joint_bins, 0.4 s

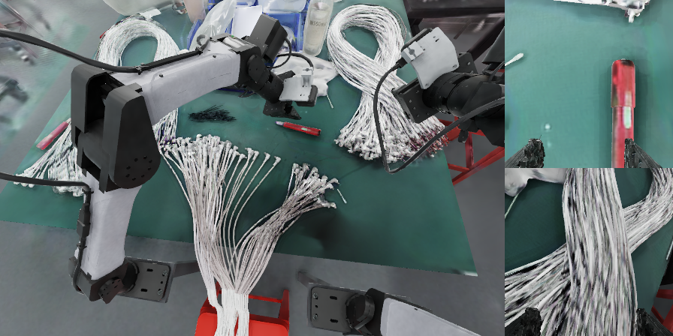R joints -12 87 65 -18 -14 -50, 438 -313 185, 77 7 -63, 47 -74 49, 51. L joints -30 138 118 -40 33 67, 452 -107 72, 8 -68 -72, -95 17 -26, 44. Camera 86 -56 522, 38 10 -92, 12 -99 -6

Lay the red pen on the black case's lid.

128 128 128 127 128 128 140 128 128 127 128 128 128 116
